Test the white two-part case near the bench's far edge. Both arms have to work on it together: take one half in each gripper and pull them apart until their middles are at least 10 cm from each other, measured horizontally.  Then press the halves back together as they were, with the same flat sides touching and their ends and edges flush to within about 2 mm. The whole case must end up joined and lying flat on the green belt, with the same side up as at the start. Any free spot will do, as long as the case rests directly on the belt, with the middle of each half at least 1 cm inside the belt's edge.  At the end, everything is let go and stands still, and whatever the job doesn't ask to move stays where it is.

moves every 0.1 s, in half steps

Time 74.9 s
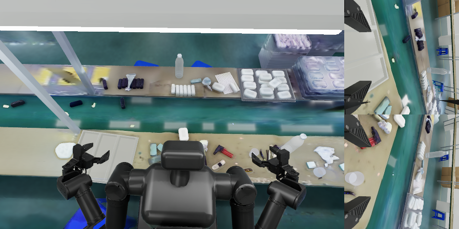C560 R619786363472557577594501533108e582763246 L396791369533558574591500459108e425770257

L505502504e499502502
L517506517501504496500e499506510
L538514532503508492500e497514522
L557520549501512490500e496520535
L576522562502518488500e495526545
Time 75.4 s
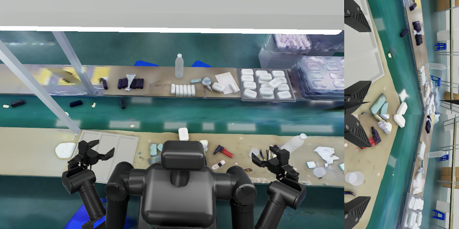C560 R619786363472557577594501533108e582763246 L405794376541555573588495454108e425773262

L596522572505522487500e495528556
L615522576503524486500e498530561
L631518580502528488500e495528568
L644514578502532488500e495526576
L655512571501536492500e497524582
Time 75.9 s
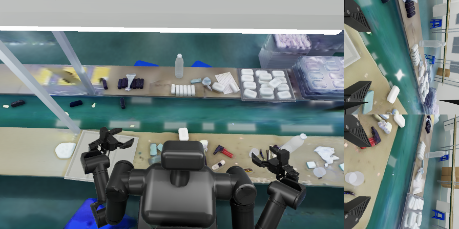C560 R619786363472557577594501533108e582763246 L436800396563549561574488434108e424780279

L662510563501538496500e498520584
L667508550503540499500e498514584
L663510536501540503500e498510584
L657512523499538508500e499504582
L644516512500538513500e498500580
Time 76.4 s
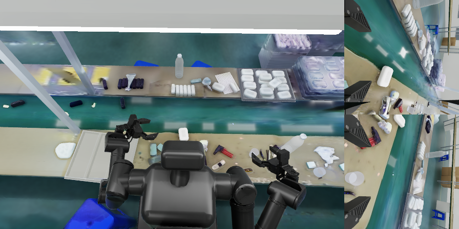C560 R619786363472557577594501533108e582763246 L477803406578551536548490413108e423783300

L632520499501538515500e499496576
L613526491502534518500e499492570
L596528485502532518500e498490561
L578532483502528520500e497488556
L562534481502524520500e497488550
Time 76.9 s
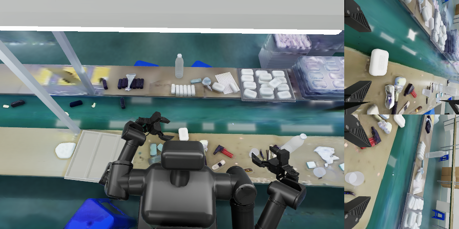C560 R619786363472557577594501533108e582763246 L502810403576563516522497403108e423781316

L546532482502520518500e497488539
L531528485501516515500e498490531
L518522489502512511500e498492523
L508514494502506507500e498494512
L503506499e498498506
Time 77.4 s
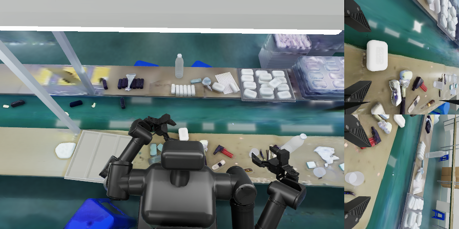C560 R619786363472557577594501533108e582763246 L508815400571570509512500401108e422779322

hold
hold
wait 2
L506510502500500500495
L513520505500500500495
L518524502
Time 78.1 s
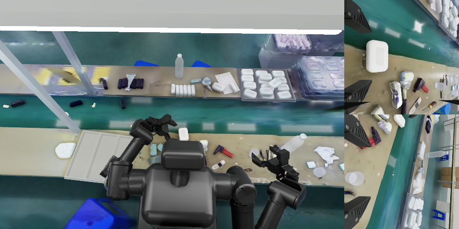C560 R619786363472557577594501533108e582763246 L509817400570571509512501401105e423779323

L520524503
L512514502
L512514502
L514518503
L517520500
